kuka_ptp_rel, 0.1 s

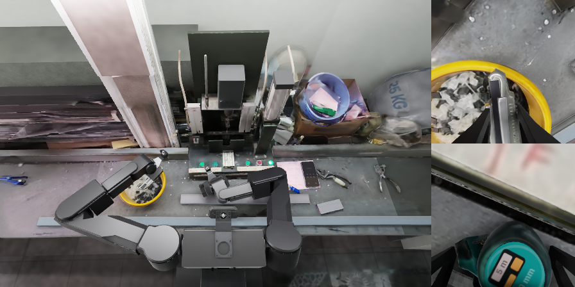R joints -57 10 97 -113 -51 -79 75, 338 39 21, 31 15 -94, 43 -90 -1, 98. L joints 78 -71 -90 113 82 1 -74, 364 315 125, 10 -8 -99, -67 -75 0, 27. Camera -89 24 1266, 48 0 -88, -1 -100 0

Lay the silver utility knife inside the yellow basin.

R: PTP_REL {A1 -1.40, A2 0.63, A3 0.17, A4 -1.61, A5 0.00, A6 -0.97, A7 1.26}
R: GRIP(99.1)
L: PTP_REL {A1 -0.51, A2 -0.75, A3 -0.62, A4 -2.05, A5 -0.49, A6 -1.94, A7 1.52}
L: GRIP(0.0)
